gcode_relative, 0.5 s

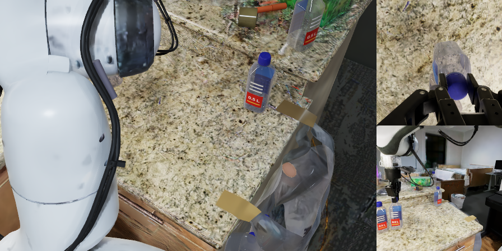R 520 355 200, -3 3 -100, -84 54 4, 31. Camera -97 -211 874, 54 29 -79, 47 -88 0

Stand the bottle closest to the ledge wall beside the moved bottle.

G91 G1 X-10.8 Y14.0 Z-0.4 A-0.1 B0.3 C6.0 S0.3
